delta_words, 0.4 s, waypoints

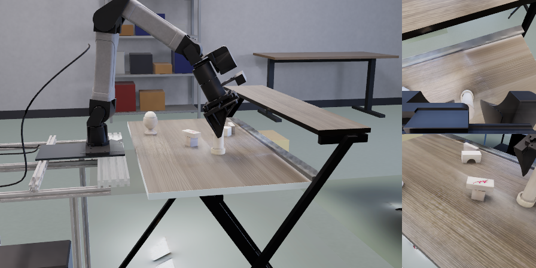R 53 313 1332, 48 88 -4, -10 0 -100, 65. Camera 382, 0 24 97, 100 0 0

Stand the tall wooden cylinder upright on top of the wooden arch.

R left 1 down 1 tipaway 0 close 17
